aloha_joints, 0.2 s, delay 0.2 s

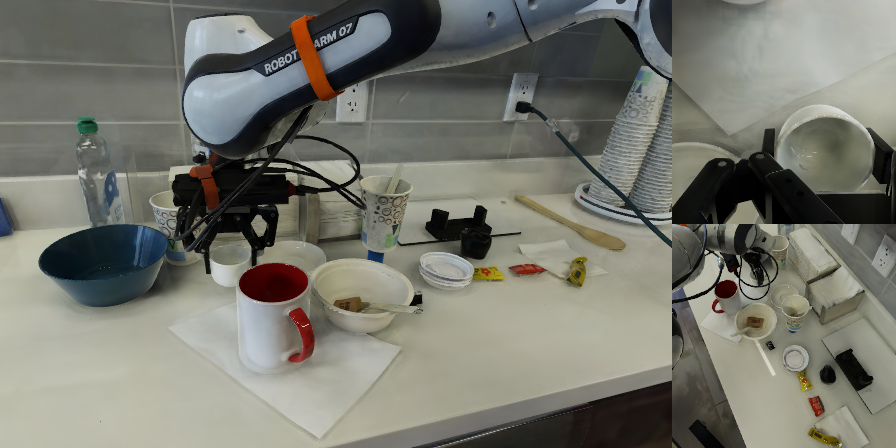R joints 14 53 8 -65 -9 120 51, 732 244 55, 1 0 -100, 46 89 0, 64. Camera 219 495 407, 67 -60 -44, -64 -76 7
[0.239, 0.930, 0.133, -1.140, -0.156, 2.087, 0.884, 0.72]

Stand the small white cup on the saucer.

[0.236, 0.914, 0.142, -1.124, -0.145, 2.040, 0.877, 0.27]
